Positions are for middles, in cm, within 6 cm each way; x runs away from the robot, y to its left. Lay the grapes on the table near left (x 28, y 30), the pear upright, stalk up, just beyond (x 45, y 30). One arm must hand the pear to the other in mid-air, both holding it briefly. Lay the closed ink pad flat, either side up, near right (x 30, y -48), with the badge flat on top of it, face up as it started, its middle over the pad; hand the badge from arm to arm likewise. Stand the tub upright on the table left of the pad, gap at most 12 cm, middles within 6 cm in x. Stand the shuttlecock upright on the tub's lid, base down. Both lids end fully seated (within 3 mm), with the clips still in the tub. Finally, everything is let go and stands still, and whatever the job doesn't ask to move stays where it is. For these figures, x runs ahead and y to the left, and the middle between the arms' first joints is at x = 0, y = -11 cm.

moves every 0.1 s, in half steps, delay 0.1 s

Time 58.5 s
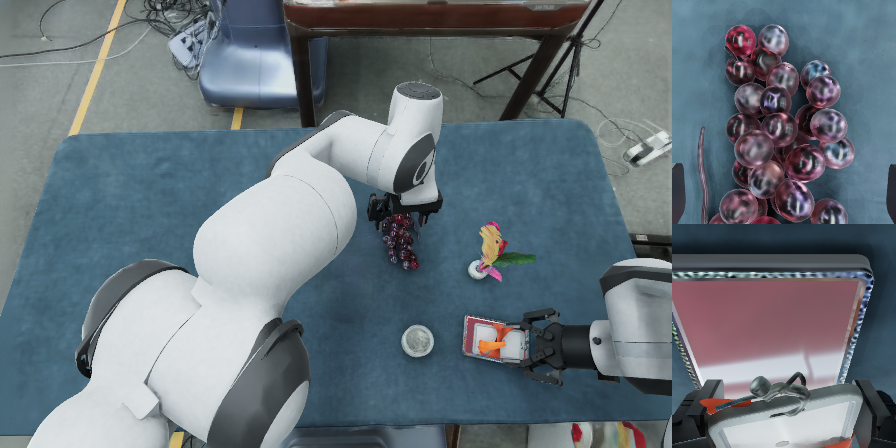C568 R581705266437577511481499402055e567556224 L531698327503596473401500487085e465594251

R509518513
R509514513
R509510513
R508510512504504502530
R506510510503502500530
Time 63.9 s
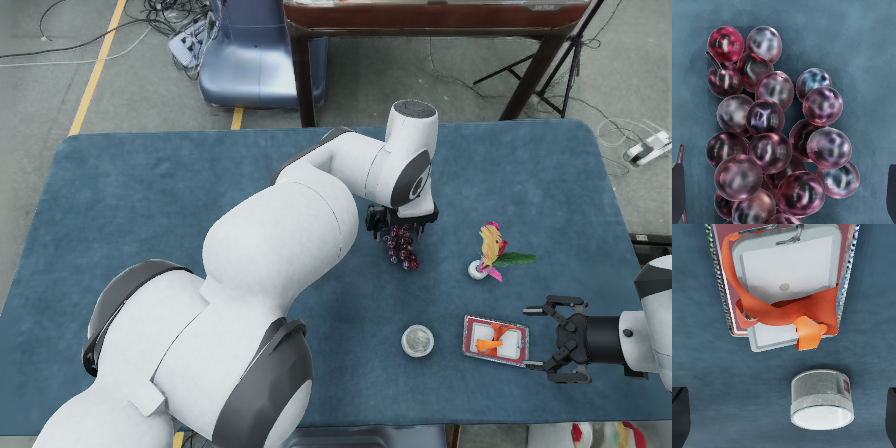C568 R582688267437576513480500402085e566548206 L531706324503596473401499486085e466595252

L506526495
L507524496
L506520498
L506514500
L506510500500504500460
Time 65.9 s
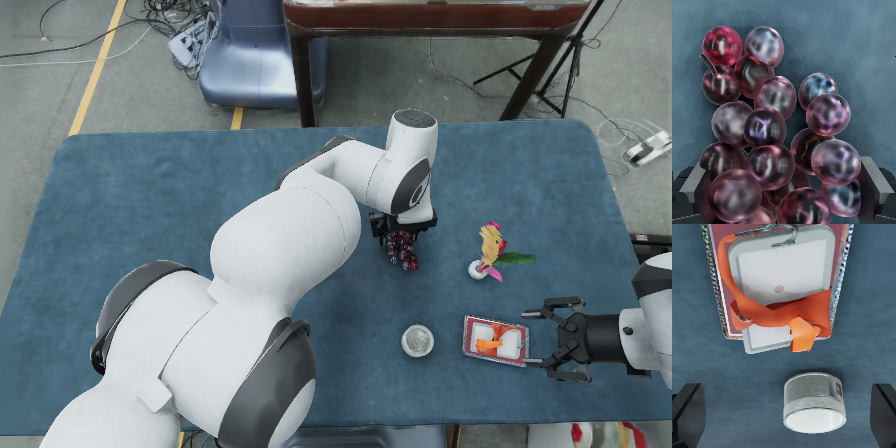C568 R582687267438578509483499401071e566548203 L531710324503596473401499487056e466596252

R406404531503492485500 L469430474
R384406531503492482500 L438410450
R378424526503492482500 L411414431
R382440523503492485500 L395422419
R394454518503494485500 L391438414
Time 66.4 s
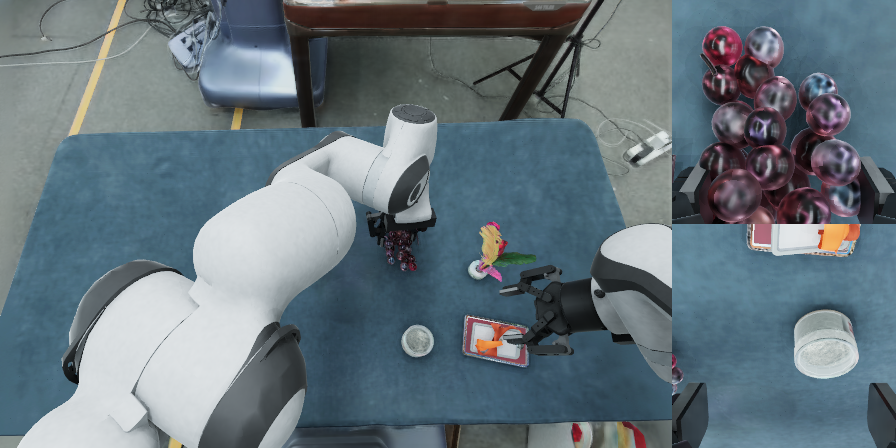C568 R567672275446584504491499400070e561545188 L528703320502596474401499489056e464589249

R402470516501494486500 L392450408
R404478517501494486500 L395456406
R404482517501494486500 L399458408
R404488517501494486500 L400458409
R404490520501494486500 L400456409
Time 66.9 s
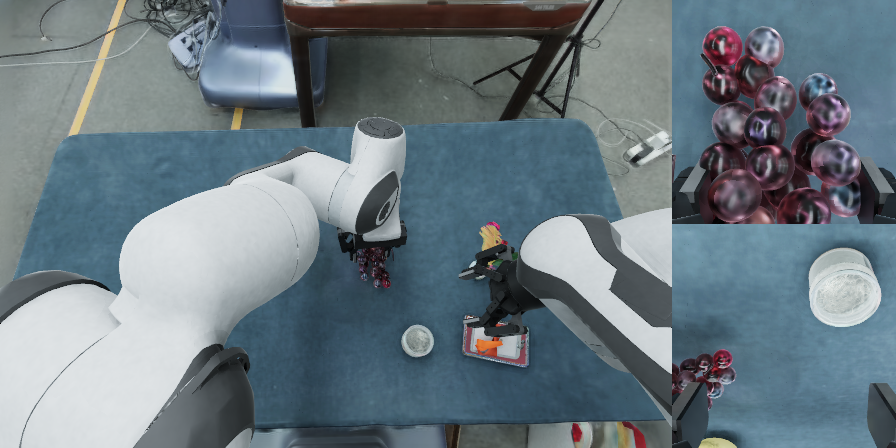C568 R549667280454589501497499400070e558545183 L512699309501596473401498489056e456574242

R406490520501494486500 L403456412
R407490524501494486500 L404456411
R409492529501494486500 L406458412502496496490
R410496533501494486500 L404460414502496496490
R410502533500494484500 L404460416502496496490
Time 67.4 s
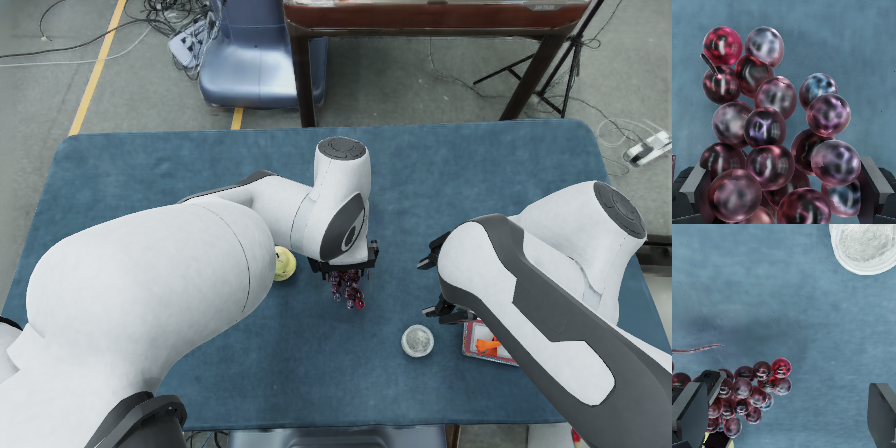C568 R532665284461592499503500400070e555545184 L498696298500596472401498490056e449563233

R409504536500494484500 L403462418505496496490
R408506537500494484500 L402464421505494496490
R406506539501494486500 L401468422505494496490
R406504539501494486500 L399470423503494497490
R406504539501494486500 L398472427503494497490
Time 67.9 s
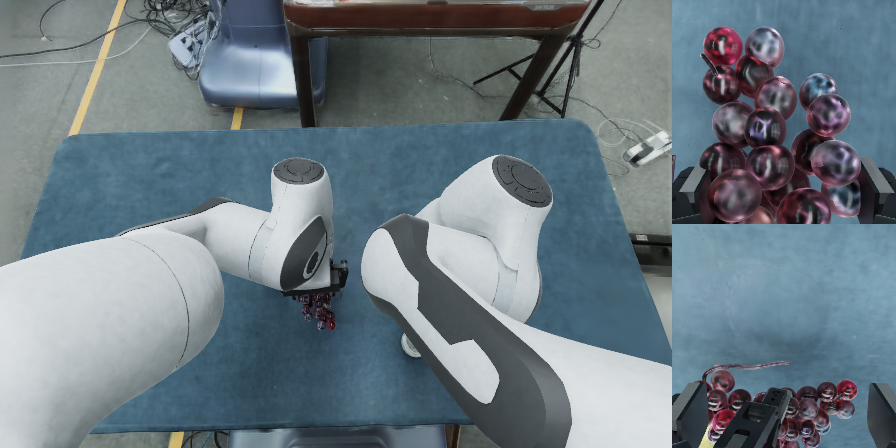C568 R515665290470595497510500400070e551545191 L483693287501596472401498490056e443555223

R408504540501494486500 L396474431505494496490
R406504541501494486500 L396474434505494496490
R406506541501496486500 L394476436505494496490
R403508541502496487500 L395478437505494496490
R403510541502494487500 L397482439505496496490
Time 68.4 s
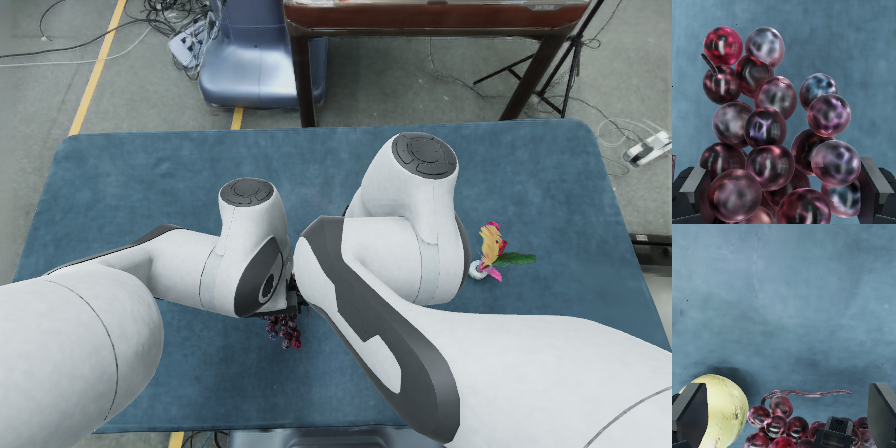C568 R499666296479598497516500401070e546546200 L467692278501596472401498490056e437550214

R403514541502494487500 L398484443505496496490
R403516541502494487500 L396486444505496496490
R403522541502494487500 L395488448504496499490
R405526540501494486500 L392490451504496499490
R408534537501496486500 L391492454504496499490
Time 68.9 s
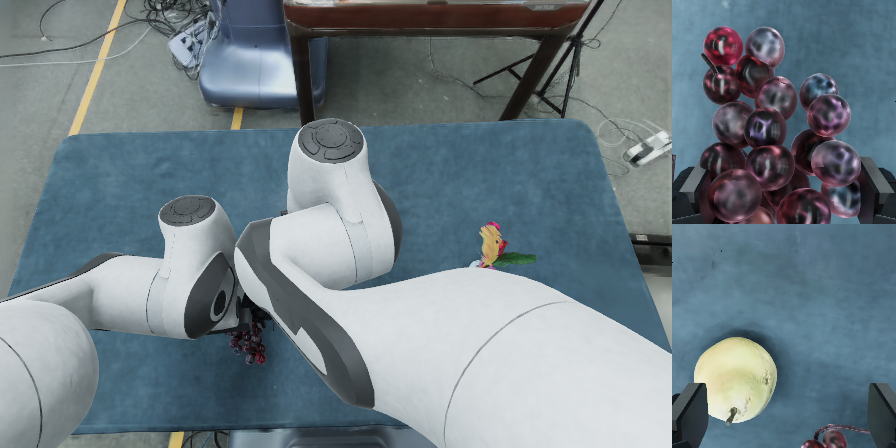C568 R482668302488599498522501403070e540550211 L450692271502596471401499489056e432547207

R412538533501496486500 L393494455504496499490
R424542528501494486500 L394496457506498500490
R437544525501494486500 L397496460506498500490
R452542521500496487500 L399498460
R462538517501498489500 L399498460
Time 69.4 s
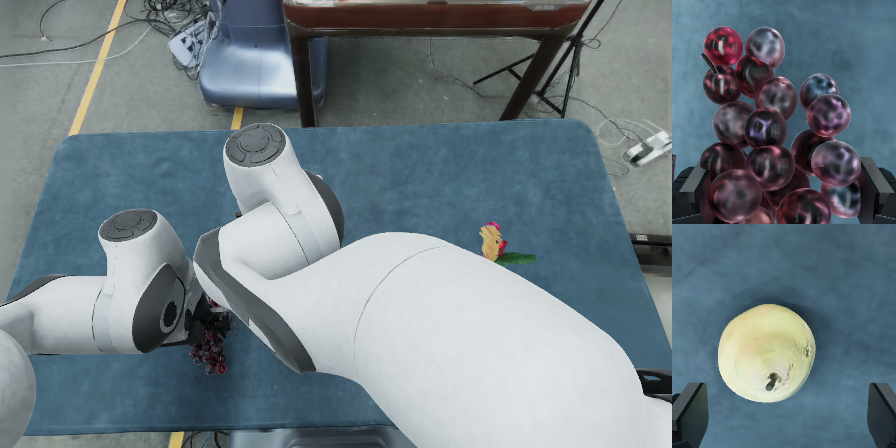C568 R469677307496600500528501404070e532556222 L431693267502596471401499489056e428546204

R472532514501500492500 L399500460
R479528510 L401500462
R484522509 L402500460
R488518508 L404500462
R488514508 L405502460
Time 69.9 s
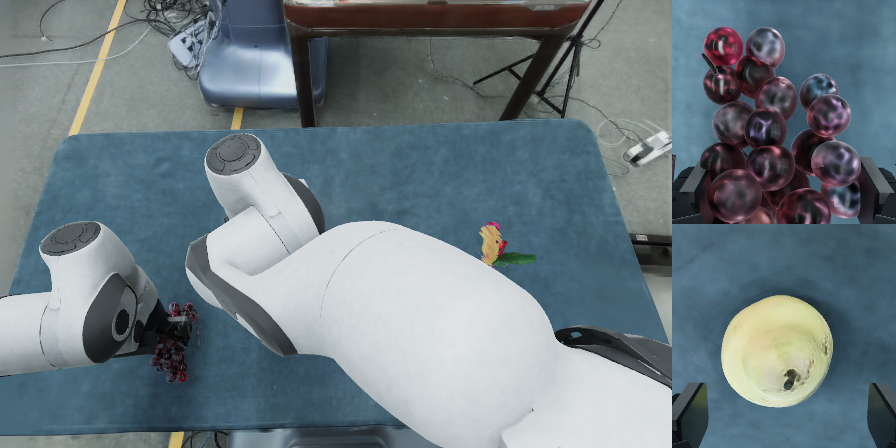C568 R465684308500600499530499405070e528561227 L413694263502596472401499489056e424546203

R488512508 L406504462
R488506508 L410510464
R490500506 L413518464
R492496507 L424528468
R492494507 L435538471
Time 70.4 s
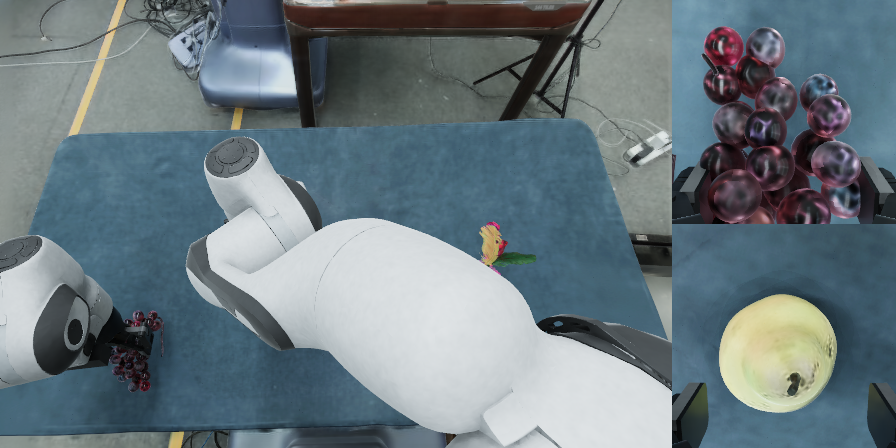C568 R464686308500600498530498405070e527562229 L395696259502596473401499489056e420547203

R492494507 L453544477
R494494505 L466546482
R495496504 L477544486
R497498503 L484540490
L489534491
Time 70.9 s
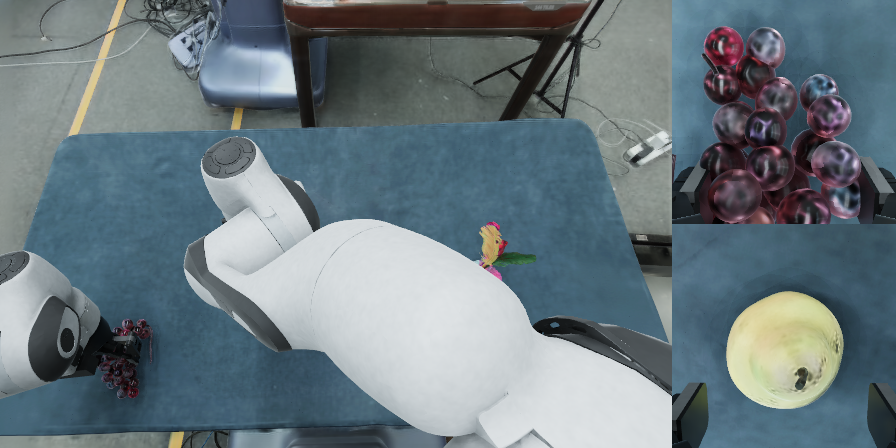C568 R463686309500600500529500404070e526562229 L388703257502596473401499490056e418549210

L492530491
L495524491502494499490
L496520493502494496490
L499512493502494496490
L499506493503494497490
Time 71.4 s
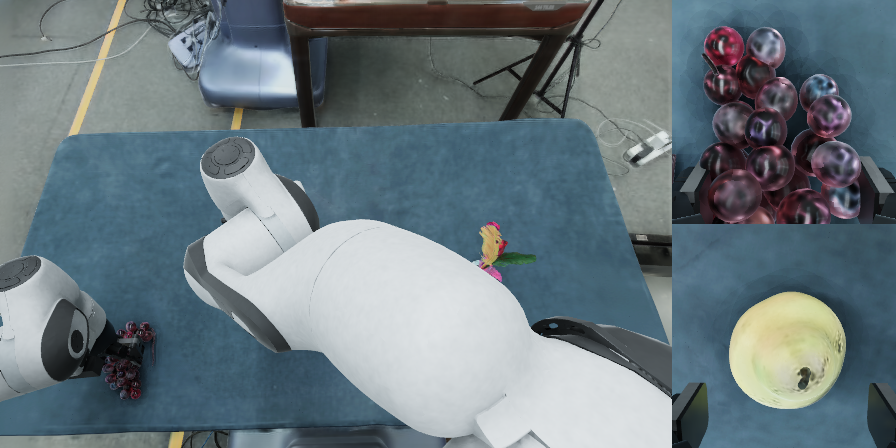C568 R463686309500600500529500404070e526562229 L387708257501596472400498491056e417551216

L499502493503494497530
L499500493503494497530
L499500493503494497530
L501500492503494497521
L501500492502494499512
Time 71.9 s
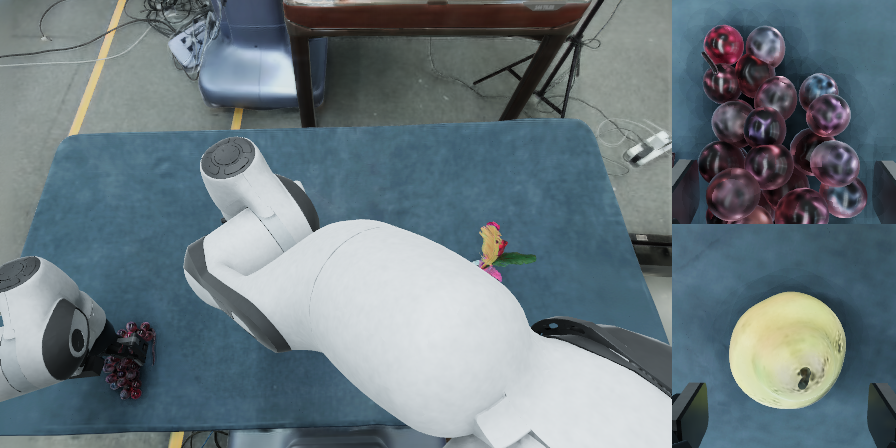C568 R463686309500600500529500404070e526562229 L387709257502596473401499490078e416551217

L503500492
L508500493
L507500496
L506498498
L503496500
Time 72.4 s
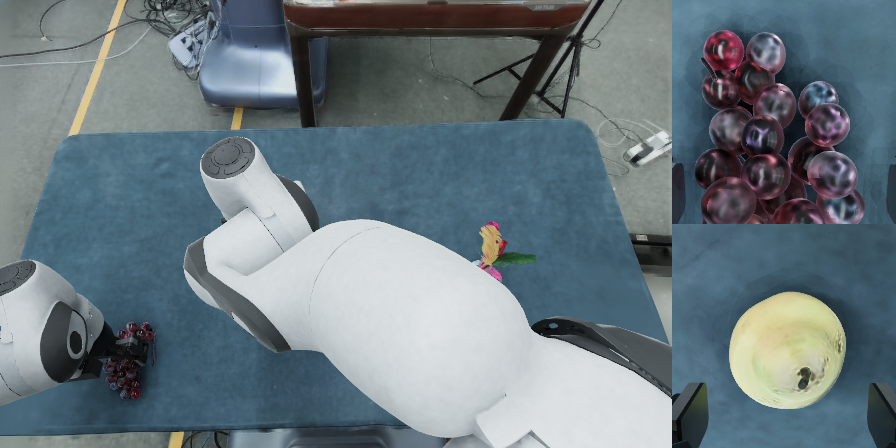C568 R463686309500600500529500404070e526562229 L387709256503596473401499488085e416551217

L500496500
L500496500
L500496500
L500476506
L499458511
L499434514
L499420514
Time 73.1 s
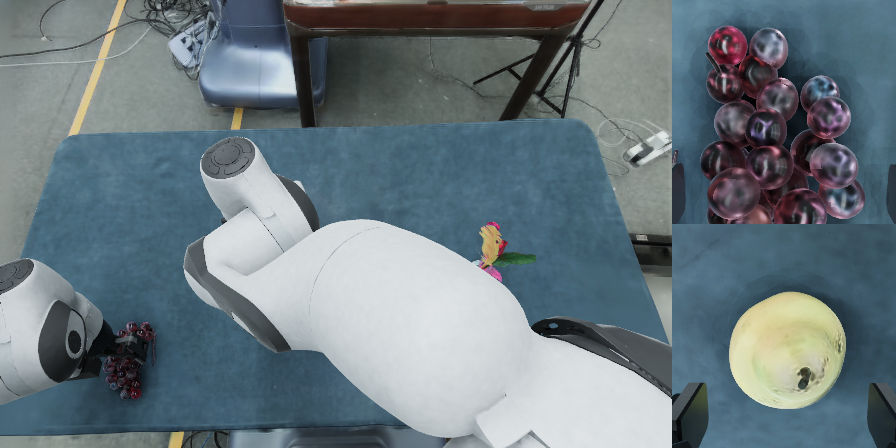C568 R463686309500600500529500404070e526562229 L387707257503597474401500488085e416551215

L496432511
L497434508
L494442502
L494448500
L493452501
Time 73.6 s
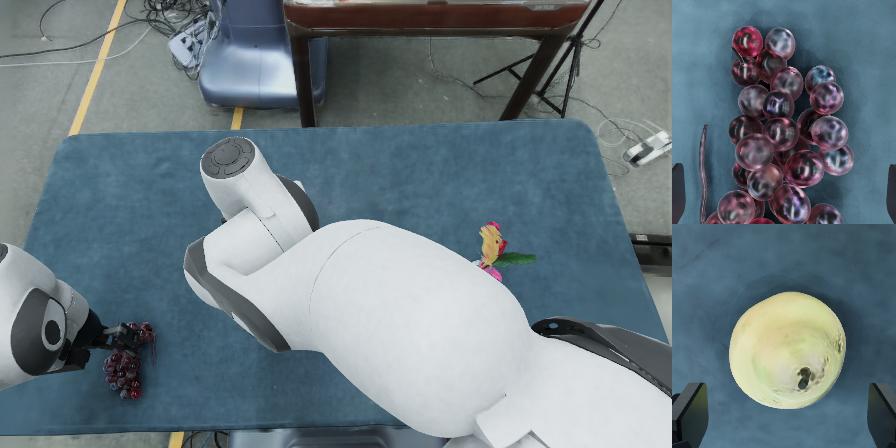C568 R463686309500600500529500404070e526562229 L388696260504597476401501487085e418547205

L493462498
L493468498494500502500
L492472497494500502500
L492472497494500502500
L492472497494500502500
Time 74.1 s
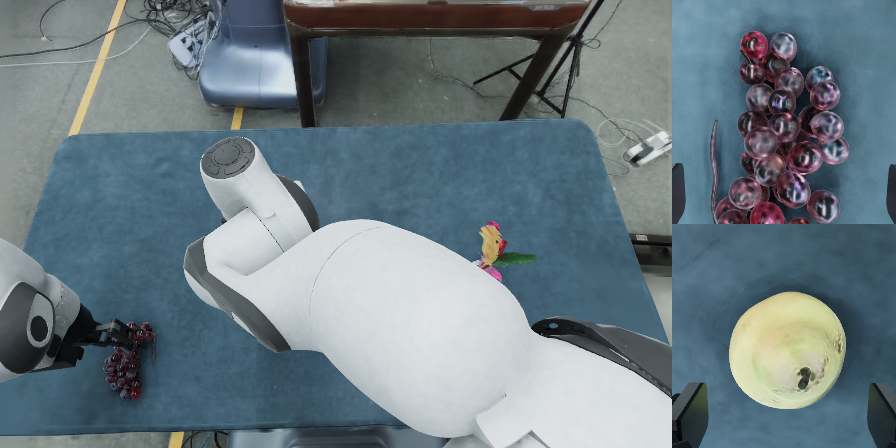C568 R463686309500600500529500404070e526562229 L388691260504597476401501487085e419546199

L492472497495500504500
L492474497494502505500
L490480495494502505500
L490486495493500504500
L492490497494500502500
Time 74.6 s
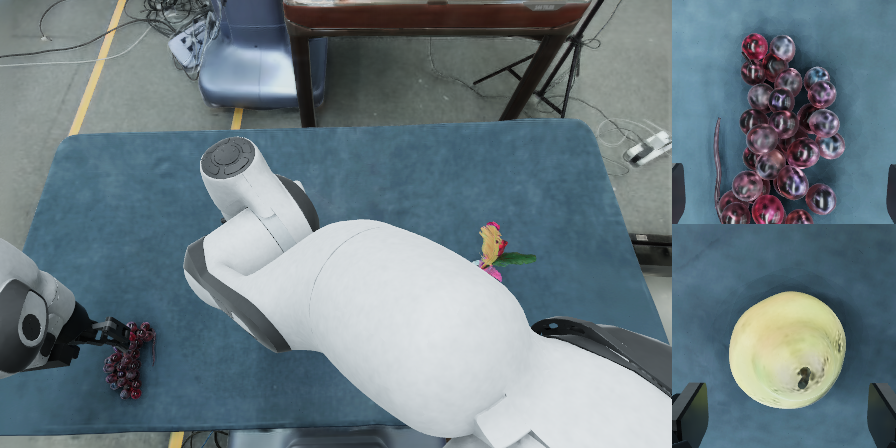C568 R463686309500600500529500404070e526562229 L388688260504597476401501488085e420545196

L492492497494500502500
L492492497494500502500
L492492497494500502500
L493496498
L497498500
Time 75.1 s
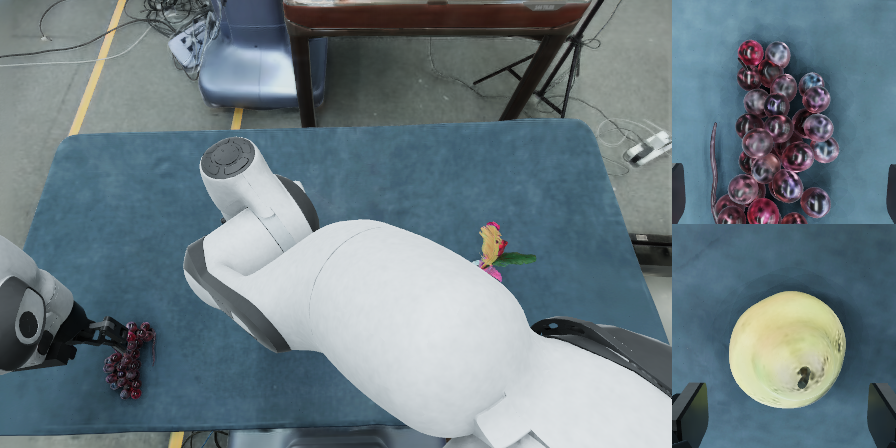C568 R463686309500600500529500404070e526562229 L387687260503597474401500488085e420545196

hold
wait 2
R505516496
R508534493
R508548493
R505556496
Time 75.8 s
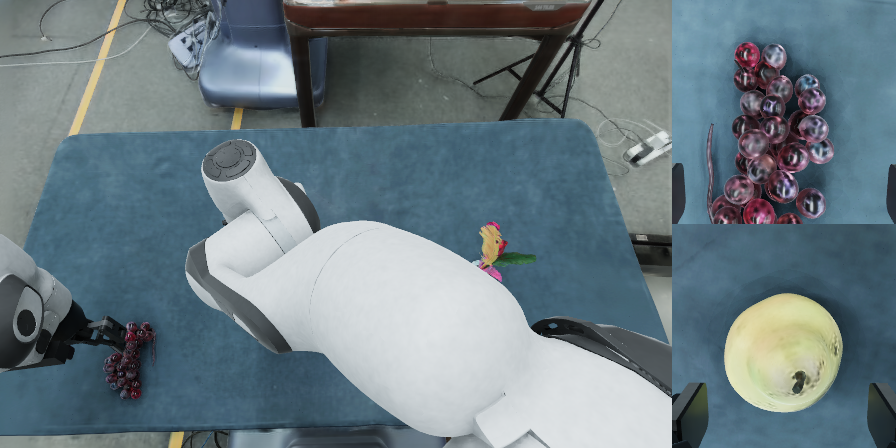C568 R464687308500600500529500404070e526563229 L387686260503596473401500488085e420545196

R501554502
R498550504
R498542507
R499538508
R499532508 L520498511492488499500
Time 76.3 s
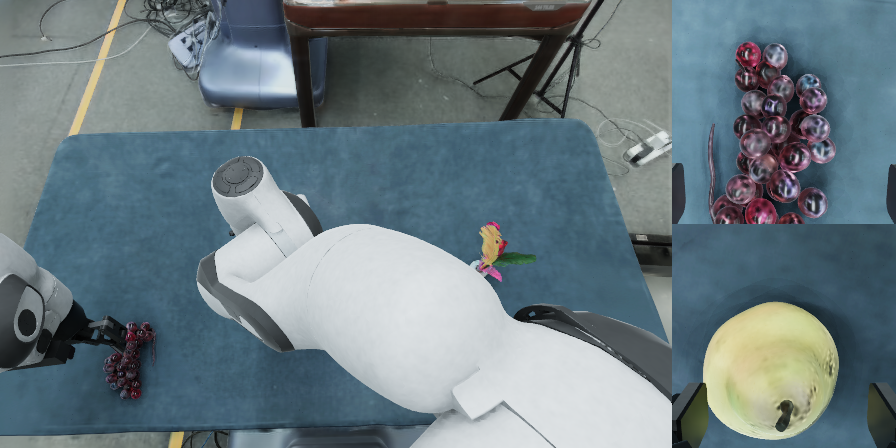C568 R464695307500600499530499404070e525565231 L387687260503596473401500488085e420546196

R499530508 L542494524483476499500
R499522508 L565488542476468494500
R499516508 L580488555472462492500
R501512510502502499460 L586488563471462491500
R499510511502502499460 L586490563470460489500
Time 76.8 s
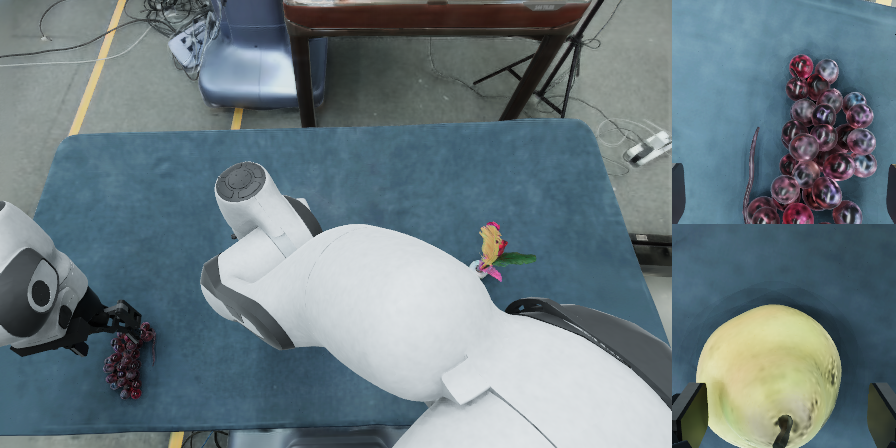C568 R464698307500600499530499405068e524566233 L395684263510593464404499472085e420546202

R499510511500502500460 L586492563471460488500
R499510508500502500463 L583492563471460485500
R500512506500502500472 L583492563474460483500
R500510506500502500474 L586490563474458483500
R498508504500502500474 L587488565475458480500
